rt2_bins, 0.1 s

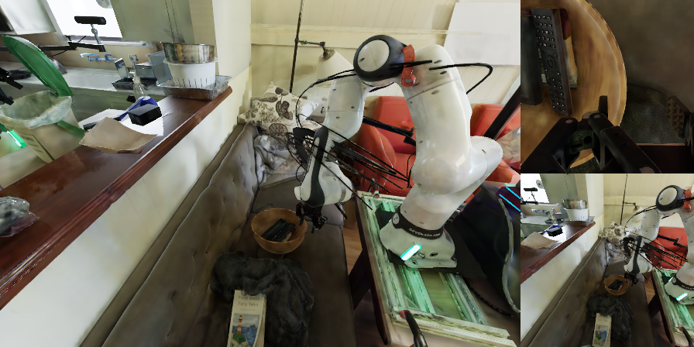R 305 -98 221, 6 15 -99, -87 50 3, 58. Camera 397 518 980, 16 -77 -62, -98 -21 1

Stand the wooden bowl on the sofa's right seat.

0 128 128 128 128 127 129 88
